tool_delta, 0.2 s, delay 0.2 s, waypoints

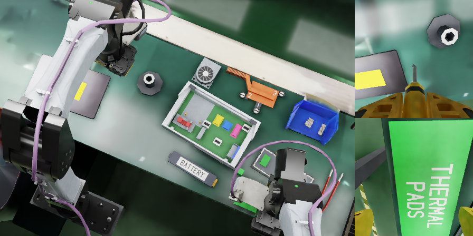R 212 1027 33, -1 100 -5, 39 5 92, 78. L -137 919 348, 0 100 0, 85 0 -52, 19. Camera 1064, 0 97 24, 100 0 0

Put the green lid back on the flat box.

R502511514494502501501 L500500500501500500486
